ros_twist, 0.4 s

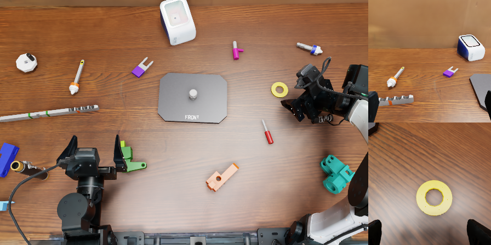R 400 -285 62, 51 45 -73, 67 -74 1, 78. L 244 248 178, 100 -1 -9, -1 -100 -1, 98. Camera 49 44 896, 31 -1 -95, -2 -100 0

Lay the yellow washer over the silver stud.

right_twist: {linear: {x: 0.012, y: -0.018, z: -0.034}, angular: {x: 0.05, y: 0.02, z: 0.05}}
right_gripper: {position: 0.078}
left_twist: {linear: {x: 0.000, y: 0.000, z: 0.000}, angular: {x: 0.00, y: 0.00, z: 0.00}}
left_gripper: {position: 0.098}
